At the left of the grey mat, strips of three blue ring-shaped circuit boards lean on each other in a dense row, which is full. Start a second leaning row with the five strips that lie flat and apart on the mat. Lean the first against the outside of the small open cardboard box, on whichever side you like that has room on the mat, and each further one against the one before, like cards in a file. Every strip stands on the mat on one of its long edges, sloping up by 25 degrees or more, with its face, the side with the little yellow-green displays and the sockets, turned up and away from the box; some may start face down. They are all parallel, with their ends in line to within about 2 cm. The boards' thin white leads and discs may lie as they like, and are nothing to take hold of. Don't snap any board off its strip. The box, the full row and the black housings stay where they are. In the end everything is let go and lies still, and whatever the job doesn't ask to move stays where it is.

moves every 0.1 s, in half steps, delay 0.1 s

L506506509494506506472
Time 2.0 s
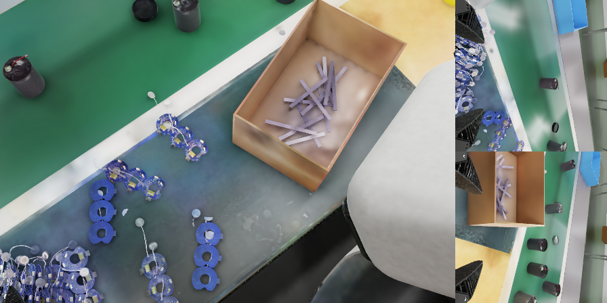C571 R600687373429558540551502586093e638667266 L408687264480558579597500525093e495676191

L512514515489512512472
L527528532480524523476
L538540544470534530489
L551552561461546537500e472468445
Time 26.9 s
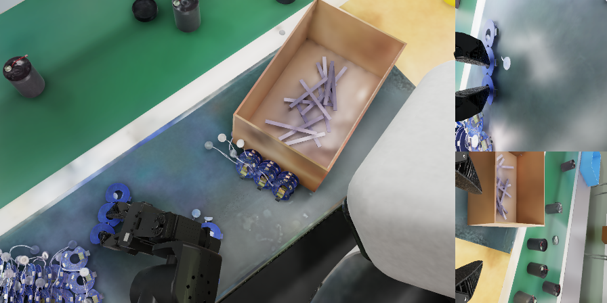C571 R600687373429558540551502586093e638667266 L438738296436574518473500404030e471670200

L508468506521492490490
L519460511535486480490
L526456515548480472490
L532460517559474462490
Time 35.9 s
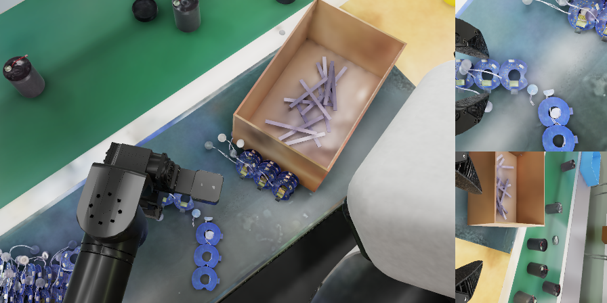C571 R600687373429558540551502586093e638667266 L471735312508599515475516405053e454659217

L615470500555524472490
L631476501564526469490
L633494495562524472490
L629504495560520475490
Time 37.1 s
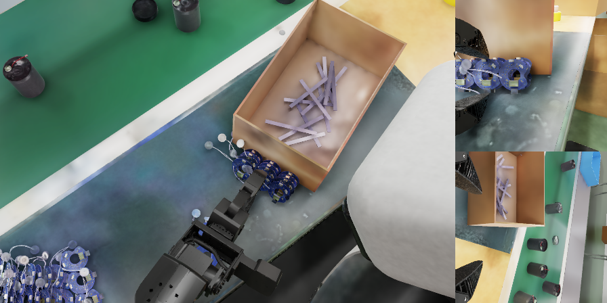C571 R600687373429558540551502586093e638667266 L516734318546554570470584454054e462664198

L503498502
hold
hold
hold
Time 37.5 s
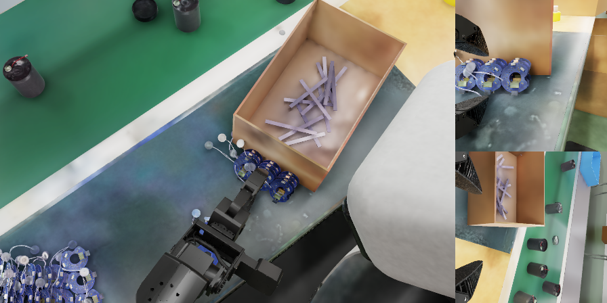C571 R600687373429558540551502586093e638667266 L516734318546554570470584455059e462664198

L499498497
L497496493
L489488483502504504500
L483480474503510507500
L476478464507524519492
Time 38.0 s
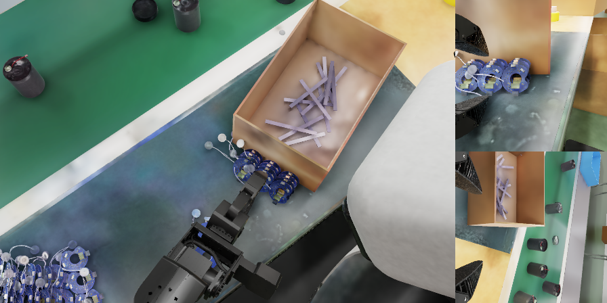C571 R600687373429558540551502586093e638667266 L515732315547555569467584456059e460661196

L469478460512536529492
L464486457518550538484
L466492453519562544485
L462498456522566543489
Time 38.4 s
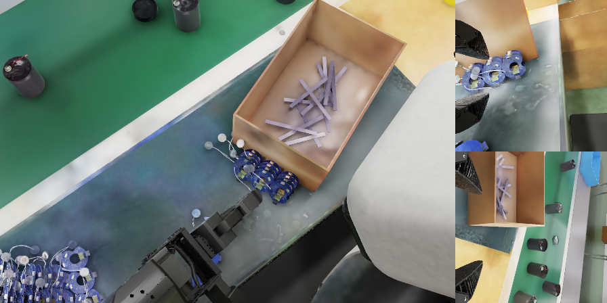C571 R600687373429558540551502586093e638667266 L509730305555561557435574483044e452652197

L465496459525568541495
L465502455526570537500
L468500454525572534500
L469502453526572529500
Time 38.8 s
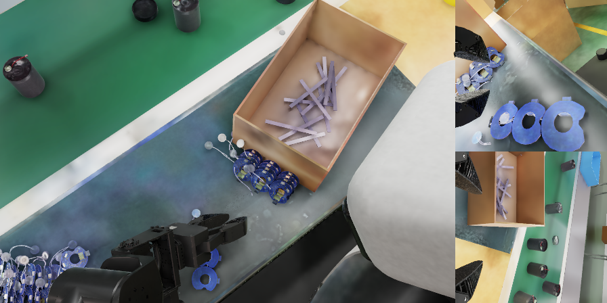C571 R600687373429558540551502586093e638667266 L502731296562568539422551536039e445645200

L472502455528572526500
L470506451529572522500
L471506449529574517500
L467510449530574513500e498496499
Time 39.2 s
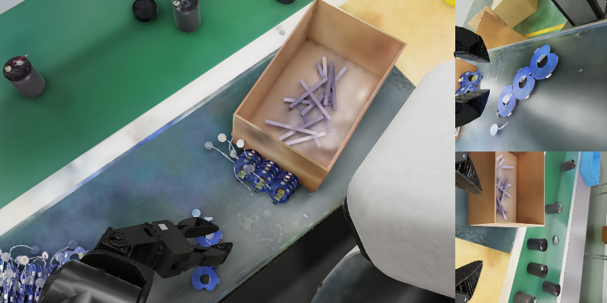C571 R600687373429558540551502586093e638667266 L497731286566572519449525582039e443641201

L467510449529574510500e501504506
L468510457526564508500
L475508466524556504500
L481506478516540501500
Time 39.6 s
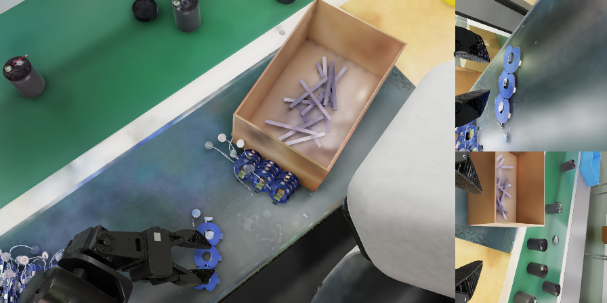C571 R600687373429558540551502586093e638667266 L491732277567574500495504600039e442641203

L486506486509526501500
L493502496504512501500
hold
Le494492506
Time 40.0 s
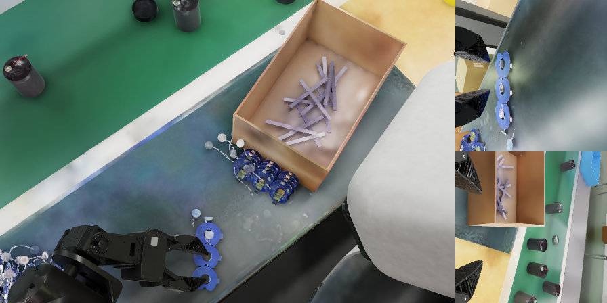C571 R600687373429558540551502586093e638667266 L490733275567574496506500600039e442642205

Le494492506
hold
hold
hold
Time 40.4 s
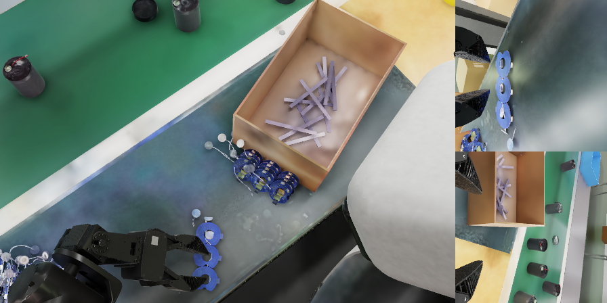C571 R600687373429558540551502586093e638667266 L490733275567574496506500600039e442642206

hold
hold
hold
hold
L500510500
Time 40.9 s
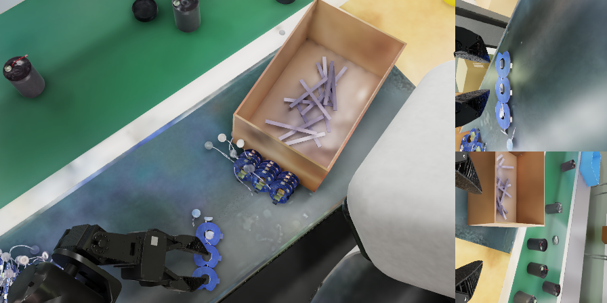C571 R600687373429558540551502586093e638667266 L490733275567574496506500600039e442642206

L500518500
L504528501
L507532500
L506524499
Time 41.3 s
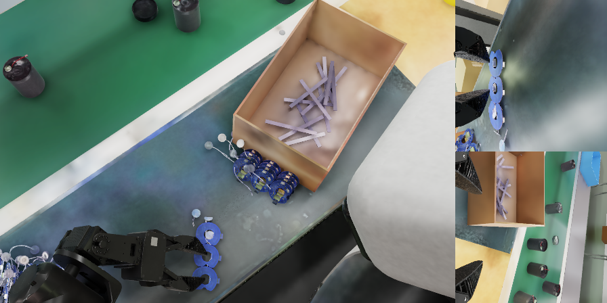C571 R600687373429558540551502586093e638667266 L489737275567574496506500600039e442643207

L504516498e496494514
L503508499500498500493e491488513
L501502498499500502493
L499502497499500502486
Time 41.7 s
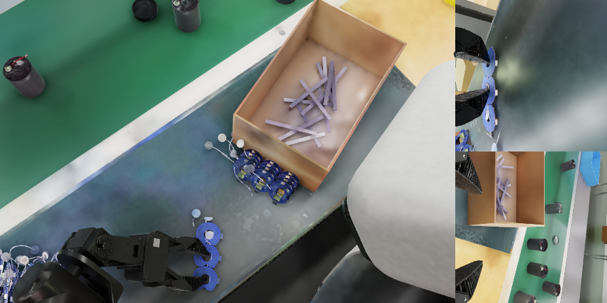C571 R600687373429558540551502586093e638667266 L490739276567574497505500600035e442643209

L499502497500500500486
L500502500500500500486
L498502499500500500486
L498502499500500500493
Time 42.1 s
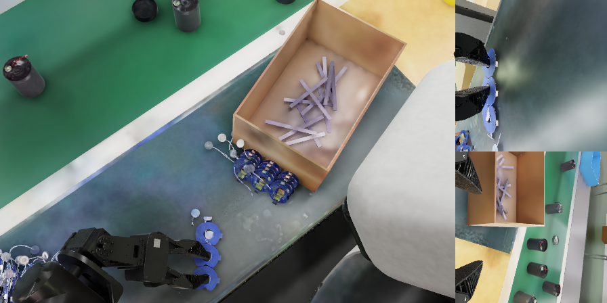C571 R600687373429558540551502586093e638667266 L490739275567574497506499600029e442642209

L498502499499500502493
L500496500497500501493
L500492500
L501480503496490499490
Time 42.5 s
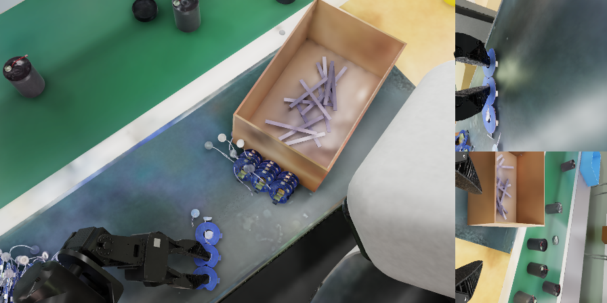C571 R600687373429558540551502586093e638667266 L490739275567574496505501600029e441642208

L502468504491482499490
L503458509481466497490
L508452517474452495490e487462472
L509450518468440493490e488462471
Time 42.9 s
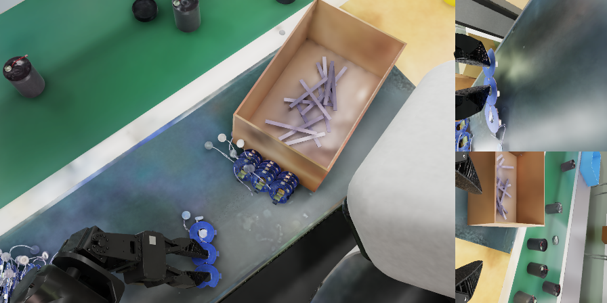C571 R600687373429558540551502586093e638667266 L490732277568573503480515597027e440637204

L509454516462434492490
L511456517462434489490
L510456521464434485490
L507460522463434483490
